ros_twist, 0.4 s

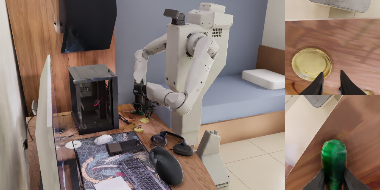R 311 -182 13, 0 -1 -100, 65 76 0, 24. L 298 -20 43, 1 1 -100, -19 98 1, 24. Camera 976 1695 883, -33 -88 -34, -94 35 0

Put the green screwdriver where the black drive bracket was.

right_twist: {linear: {x: 0.000, y: 0.000, z: 0.000}, angular: {x: 0.00, y: 0.00, z: 0.00}}
right_gripper: {position: 0.000}
left_twist: {linear: {x: 0.001, y: 0.002, z: -0.002}, angular: {x: 0.00, y: 0.00, z: 0.00}}
left_gripper: {position: 0.024}
